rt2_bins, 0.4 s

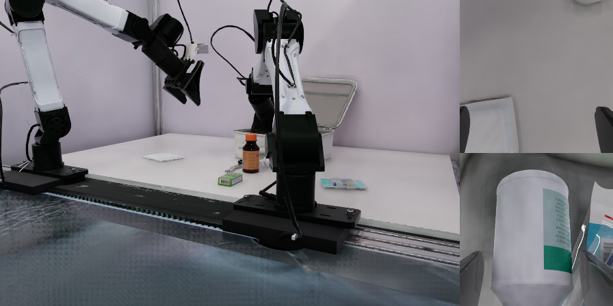R 546 -52 49, 80 2 -60, 3 -100 1, 56. L 354 131 182, 69 -34 -64, -45 -89 -1, 74. Camera -570 -490 237, 87 46 -19, 47 -88 0

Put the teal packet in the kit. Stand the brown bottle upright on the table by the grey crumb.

0 128 128 128 128 129 128 84 128 128 128 128 128 127 37
